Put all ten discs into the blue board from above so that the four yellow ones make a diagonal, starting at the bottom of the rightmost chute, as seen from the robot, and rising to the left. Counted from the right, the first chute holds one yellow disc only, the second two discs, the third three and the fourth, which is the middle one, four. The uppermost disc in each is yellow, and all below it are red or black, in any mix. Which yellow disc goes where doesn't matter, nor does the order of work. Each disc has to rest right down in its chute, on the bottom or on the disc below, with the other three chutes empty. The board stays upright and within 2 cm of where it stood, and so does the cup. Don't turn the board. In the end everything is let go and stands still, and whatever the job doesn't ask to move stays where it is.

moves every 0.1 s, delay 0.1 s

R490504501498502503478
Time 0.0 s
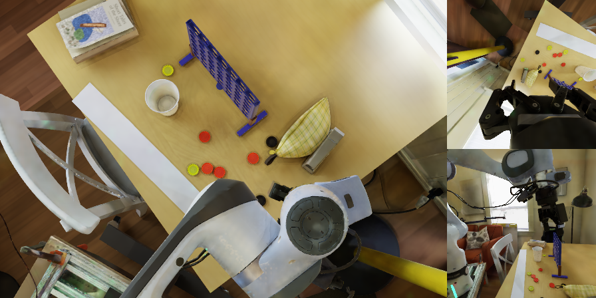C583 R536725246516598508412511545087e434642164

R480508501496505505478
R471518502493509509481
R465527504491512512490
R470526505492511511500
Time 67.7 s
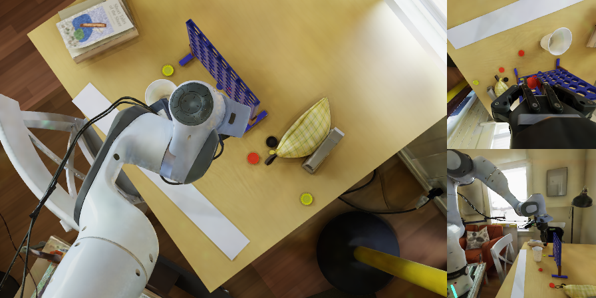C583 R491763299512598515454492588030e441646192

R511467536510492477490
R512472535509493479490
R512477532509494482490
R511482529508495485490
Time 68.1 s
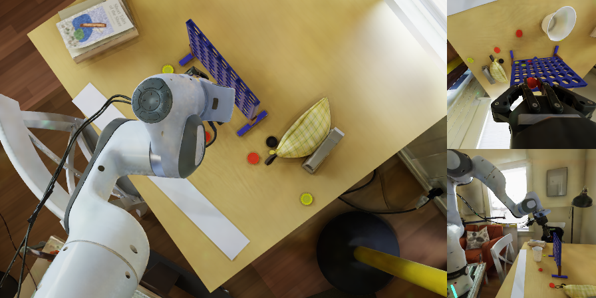C583 R495754308532591525445497583030e440646191

R509489523506497490490
R509494521505498492490
R510497521504498494490
R510499521504498494490
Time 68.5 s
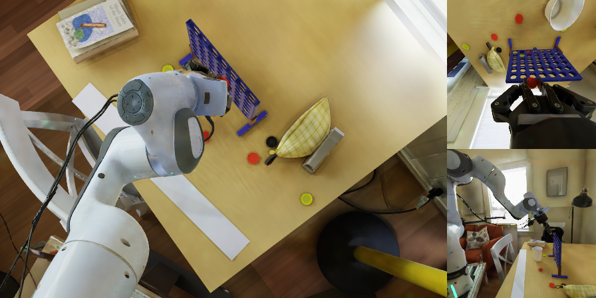C583 R497750312541586531441499581030e440646191

R510501521504499495490
R509501519503499496490
R508503519503499497490
R509503518503499497490
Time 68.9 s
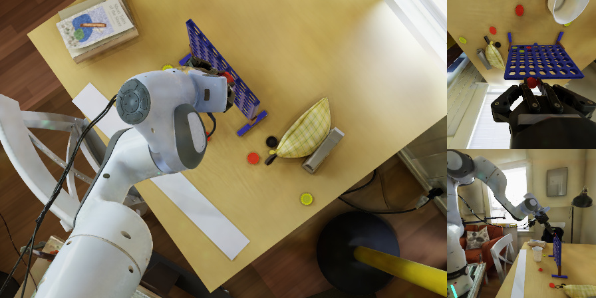C583 R499750315544584532440501580030e441646193

R509504518503499497490
R507504516503500498490
R505503514
R503502513
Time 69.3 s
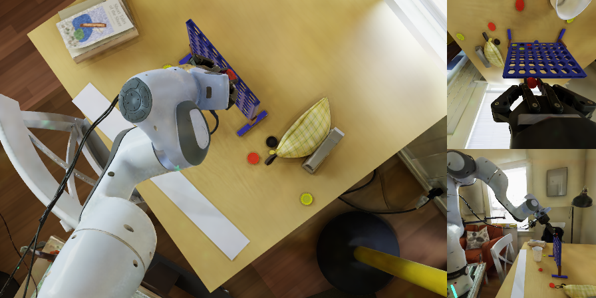C583 R500751317545583533439501579030e442647194

R503501512
R503500511
R503500511
R503501509
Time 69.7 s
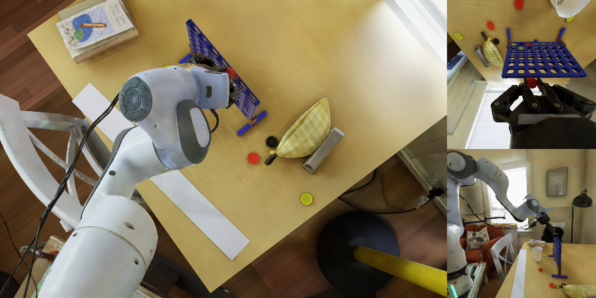C583 R500751318545582534439501580030e442647195

R502502507
R501501504
hold
hold
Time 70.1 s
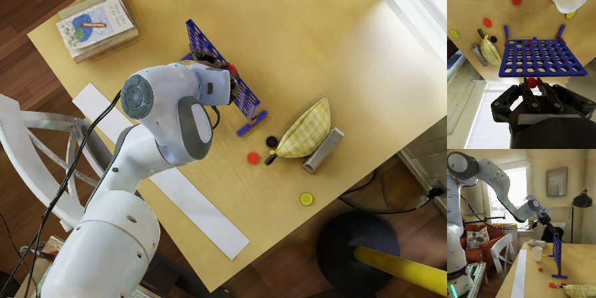C583 R501752320546582535439500580030e443648197

hold
R499499498
R499499498
R499499498
R499499498
R499499498
R499499498
R499499498
R499502498
R498504498
R499506498
R499508498
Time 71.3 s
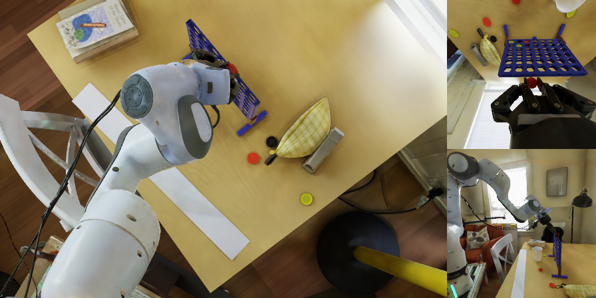C583 R501752320546582535439500580030e443648197

R499510499
R500511499
R500509500
R500508501
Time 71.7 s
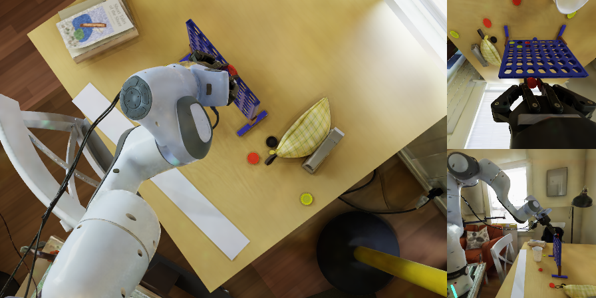C583 R501753319546581535440500580030e443648197

R500506501
R500505501
R500505501
R500505501
R500505501
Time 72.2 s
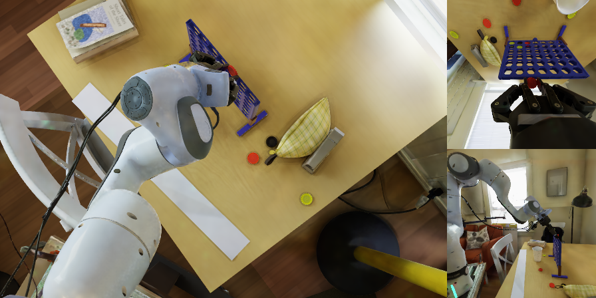C583 R501753320546581535440500580030e443648198

R500504501
R500502501
hold
hold
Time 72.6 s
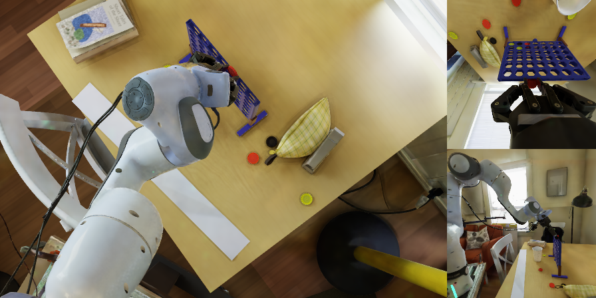C583 R501755320546582535439500580030e443649198

hold
hold
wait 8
R501500499499500500517
R501500499499500500517
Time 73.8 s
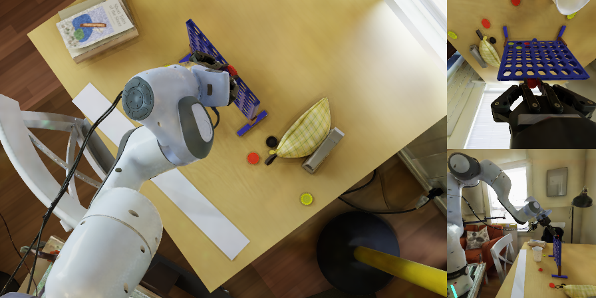C583 R501755320546582535439500579030e443649198

R500501499499500500517
R500501499499500500509
R496496492498502503519
R491491484497503507519
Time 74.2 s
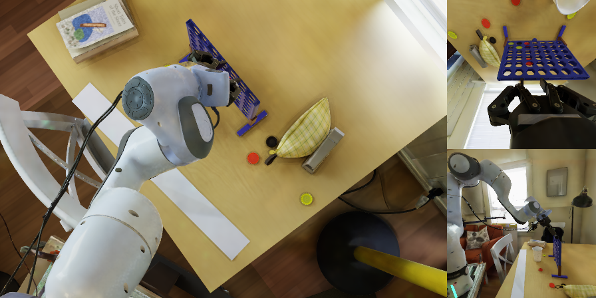C583 R501754320546582535439500580047e443649198

R491487470495506513519
R490485456494507517512
R491487456494505514500
R496491450494505514500
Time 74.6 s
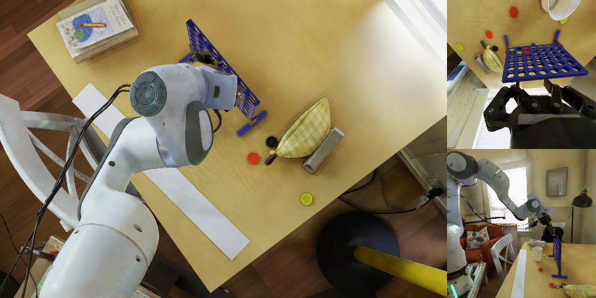C583 R500752315538587530446494584066e442647195

R500497446494506515500
R501501448494505515500
R506505448494505516500
R509507448495506517500
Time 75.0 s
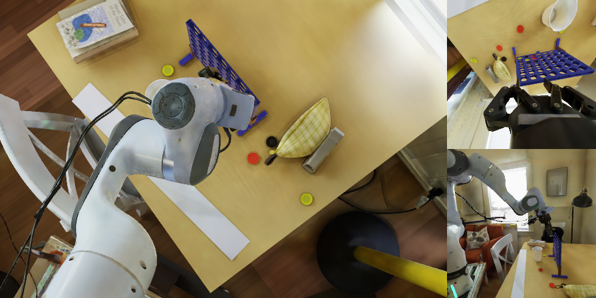C583 R502751303527593524453491588066e441645188

R509508452495506516500
R512511453495506516500
R513513455495506517500
R511513459496505517500
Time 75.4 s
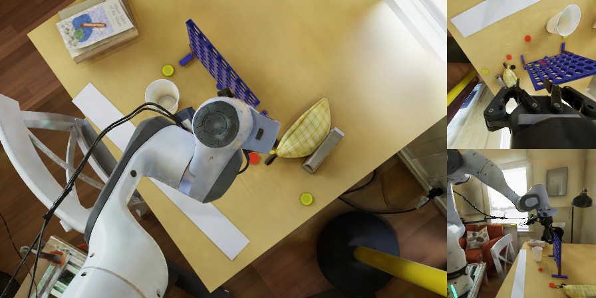C583 R507754291514597518462489592066e441644185

R514515461496505517500
R516517463496506518500
R516517469496505517500
R520520472496506517500
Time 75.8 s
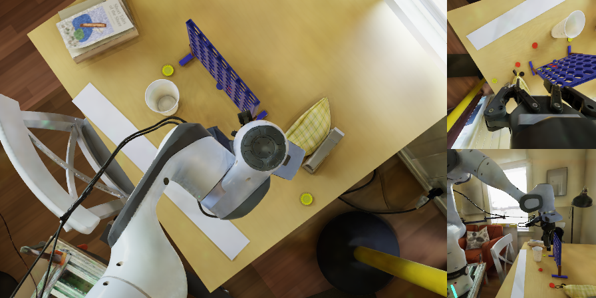C583 R513759276498599513472487595066e444645185

R522523475496506518500
R521523478496506517500
R523526479496506518500
R524528480496506519500
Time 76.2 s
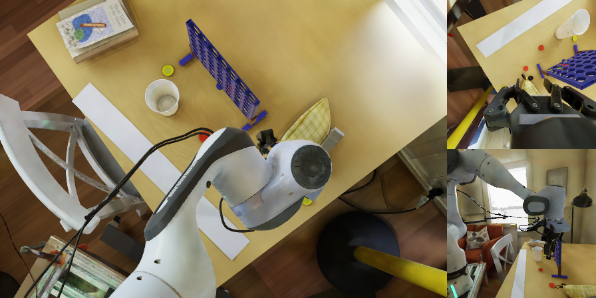C583 R519764268486599510480487597066e449647188

R522526483497506518500
R524528484497506518500
R525530485497507519500
R523528487498506518500
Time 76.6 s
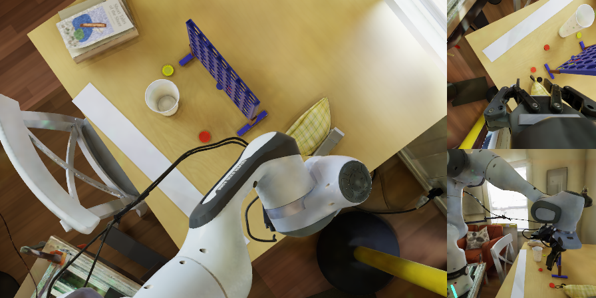C583 R525772260471596508490489599066e458651194

R525531488498506518500
R526533488498507519500
R524531491498506518500
R526533492498507518500
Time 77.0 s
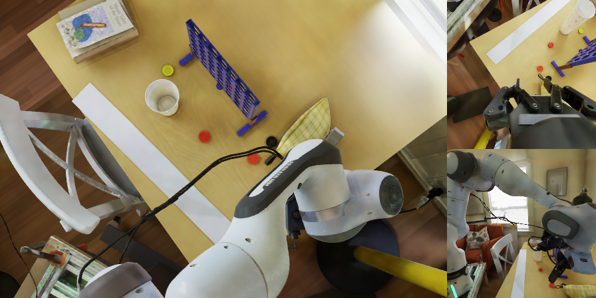C583 R532781254457590507499492600066e469660200

R526535493498507519500
R524533495498507518500
R525537495498507517500
R525539497498507517500
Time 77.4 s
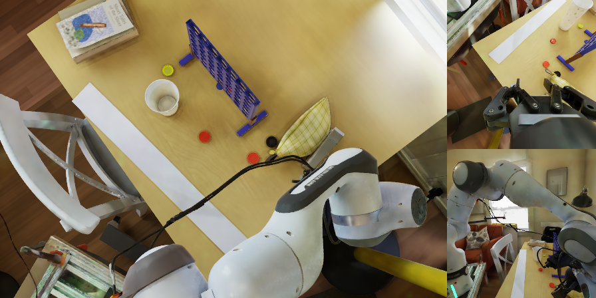C583 R539790249444583507507496600066e482672205

R522536499498507515500
R521537502499506513500
R518535505499505511500
R516531507500505510500
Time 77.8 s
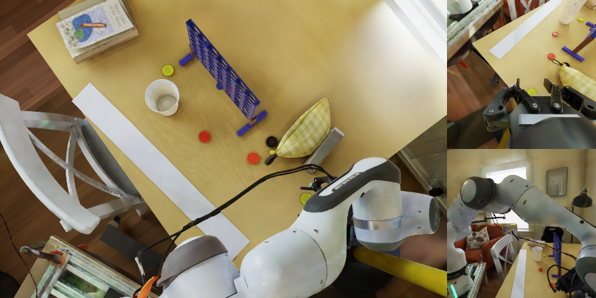C583 R545802246435576508512500599066e492687206

R511521508500504508500
R509517509501504506500
R507513509502503504500
R506511509502503503500
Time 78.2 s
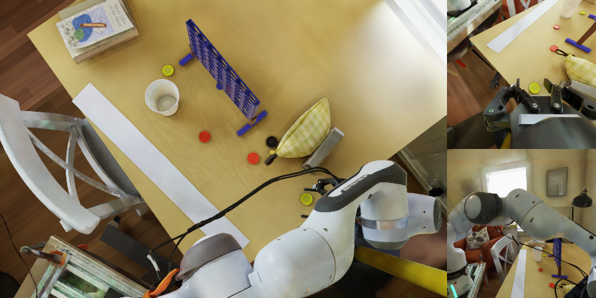C583 R548810245432573507513502599066e498698206

R504509508502503503500
R503507508502503504500
R502507508502503504500
R501507507502504504500
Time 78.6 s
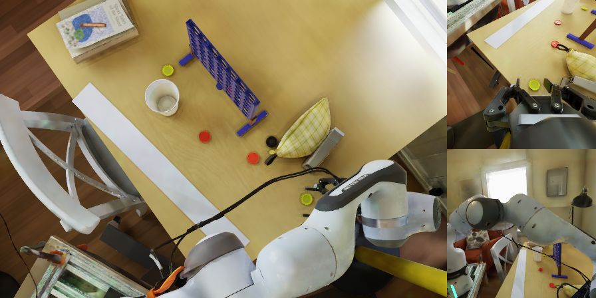C583 R549814246432573507513502599066e499702206

R501507507502504503500
R501506507502504503500
R501503508502504503500
R501501508502503503500
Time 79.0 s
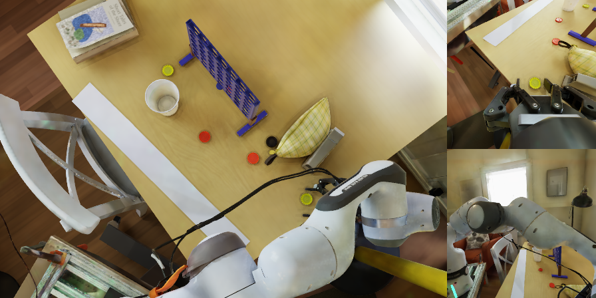C583 R550816245432573507513503599066e500705206

R500499508502503503500
R500498507502504503500
R499498506502504503500
R499498506502504503500
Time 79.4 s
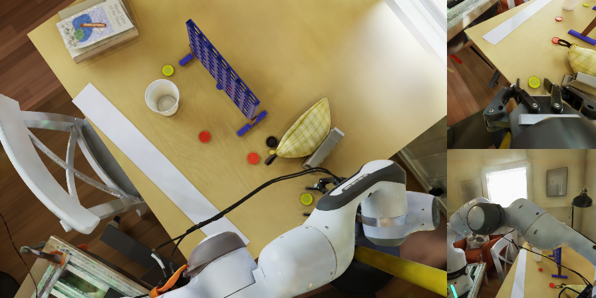C583 R550817246432573507513502599066e500706206

R499498505502503503500
R499498503501502502500
R499499502
hold
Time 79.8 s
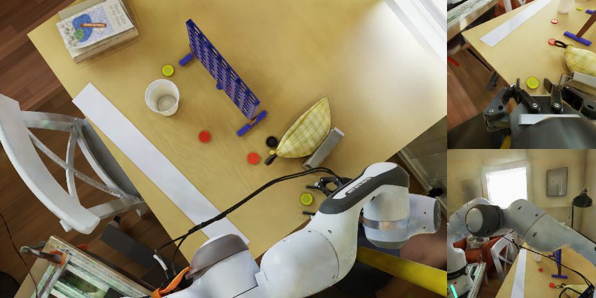C583 R550817247430571511516501599066e501707205

hold
hold
hold
hold
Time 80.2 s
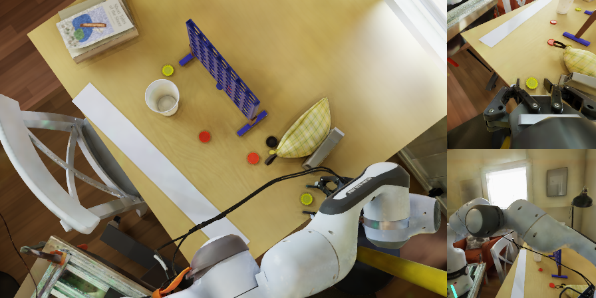C583 R550816248430571511516501599066e501707205

hold
R500500499500499500460
R500500499500499500460
R500500499500499500460
R500501499500500500464
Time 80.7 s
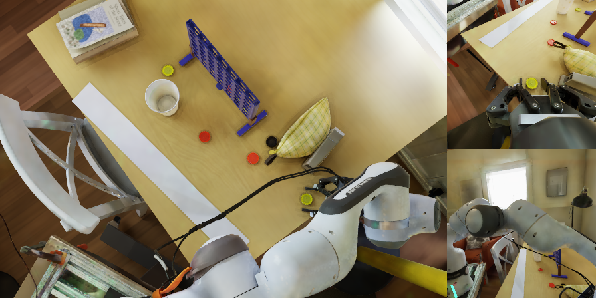C583 R550816248430571511516501599049e501707205

R500501499500500500473
R501501499500500500482
R501501499500500500487
R501501499500500500487
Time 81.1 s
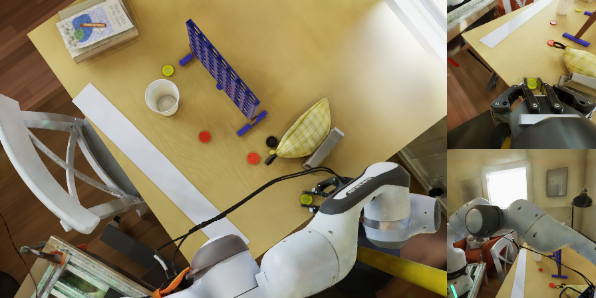C583 R550816248430570511516501599031e501706205

R497492499500500500487
R493483500
R484470504501498495490
R475457507502496491490
R465447513504492484490
R456441515505489479490
R448441516506487475490
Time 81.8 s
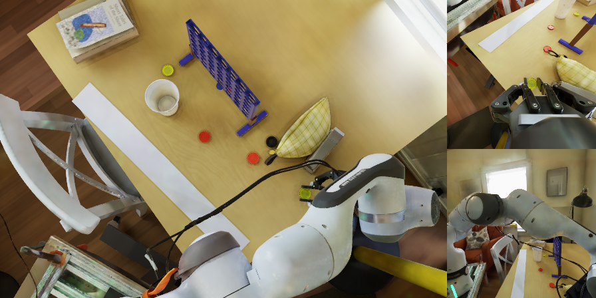C583 R547808253435575510513498599031e495695207

R443443513506486474490
R440446512507486474490
R440450510507486474490
R443452511507486474490
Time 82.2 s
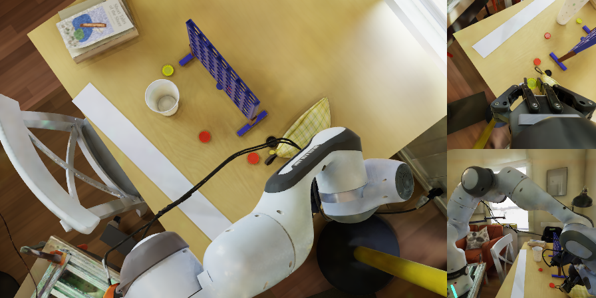C583 R536793264454588508500491600031e477671209

R445454512507485474490
R447455515507486473490
R449456519507486473490
R450457523507487473490
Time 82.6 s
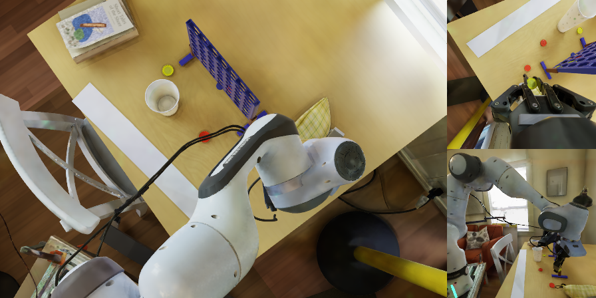C583 R524780273476597509484487598031e460655202

R452458526508487474490
R454459528508487474490
R457460530508487474490
R461464529508487476490
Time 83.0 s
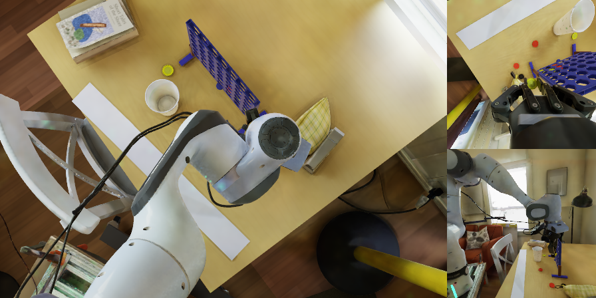C583 R513768285500599513469487594031e448648194

R465467529507488478490
R471473524507490481490
R475475525506490482490
R476476528507489482490
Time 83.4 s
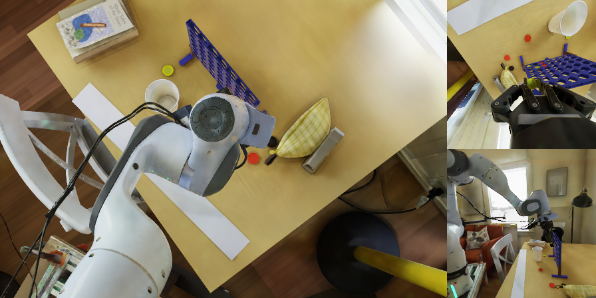C583 R505759296519596519457491590031e442646190

R477478528506490483490
R479480531506490483490
R482482532506490484490
R485483532506490485490
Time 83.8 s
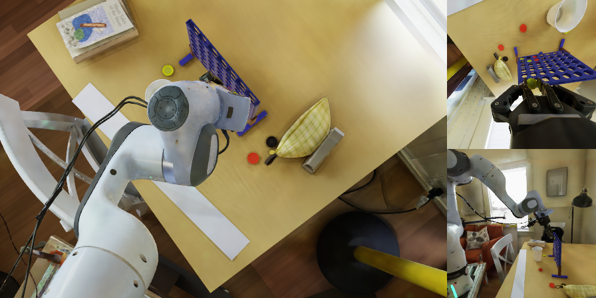C583 R501754305533591525449495586031e441645190

R488489525505492490490
R492495523504493492490
R495500522503493493490
R496501522503493493490
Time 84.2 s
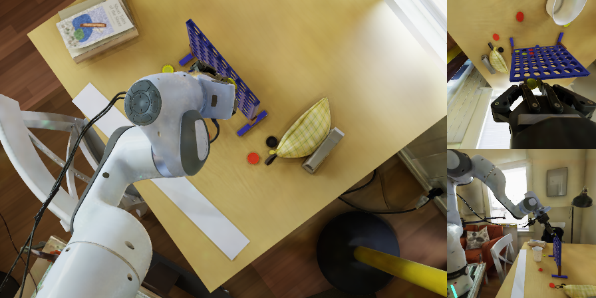C583 R500750311541586529445498584031e440646191

R495502521503493494490
R494502519502494495490
R494502516502494496490
R495503514502495497490
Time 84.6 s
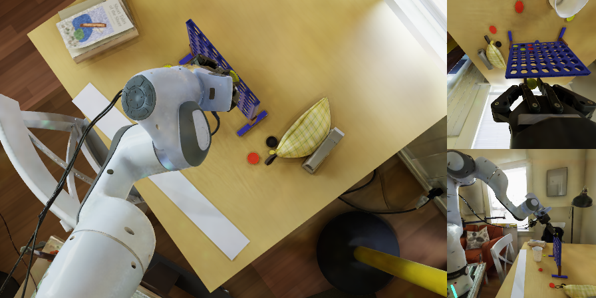C583 R501750316545584531443500582031e441647194

R496504513502495497490
R497504512502495498490
R496503510502495498490
R495502508502495498490
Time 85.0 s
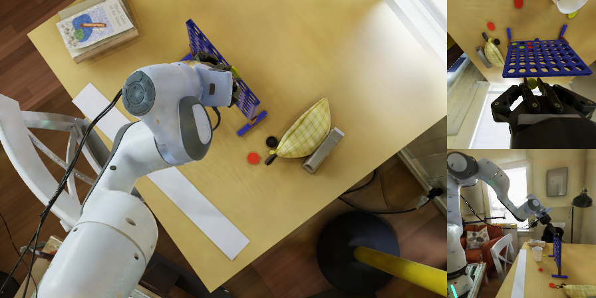C583 R502751318546583531443501582031e442648196

R494500506502495498490
R493500505502495499490
R493499504502496499490
R493499504502496499490
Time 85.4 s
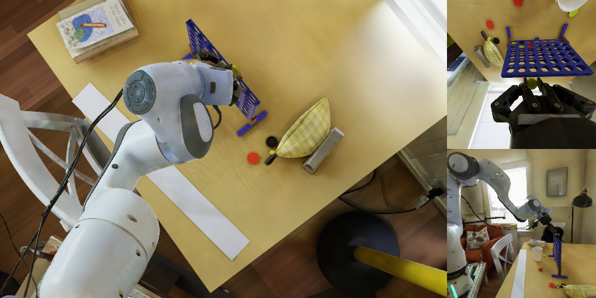C583 R503752319546583532442501581031e442648197

R494500502501496499490
R494501500
R495502498
R497501497
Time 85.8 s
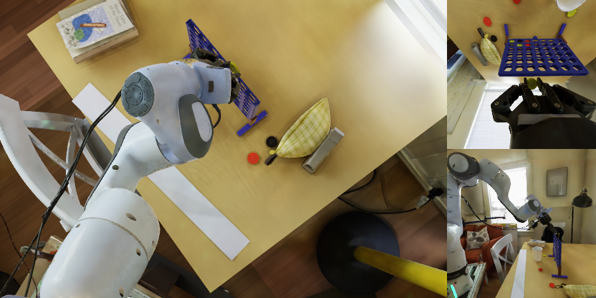C583 R502752320546582535439501580031e442648198

R498500497
R500499498
R500498498
R500498498
R500498498
R500498498
R500498498
R499498499
R499498499
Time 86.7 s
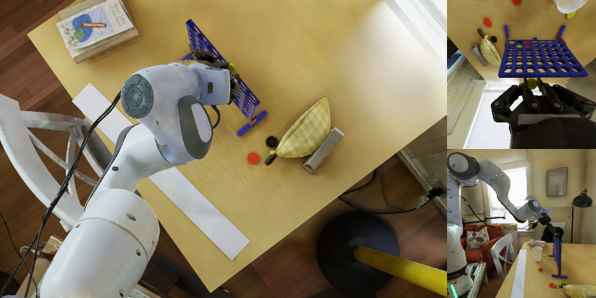C583 R501752320546582535439501579031e442648197

hold
hold
hold
hold
